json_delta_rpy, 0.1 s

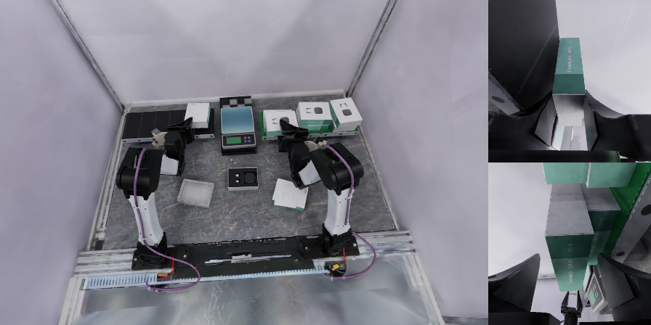R 461 -181 127, 100 -2 -3, -3 0 -100, 82. L 531 207 109, 99 1 -16, 16 0 99, 36. Camera -175 2 968, 50 -2 -87, -6 -100 -2

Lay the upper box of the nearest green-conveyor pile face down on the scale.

{"right": {"grip": 0.94}, "left": {"position": {"x": -0.3, "y": -2.1, "z": -1.0}, "rotation": {"roll": 0.1, "pitch": 0.1, "yaw": -0.4}, "grip": 0.00}}
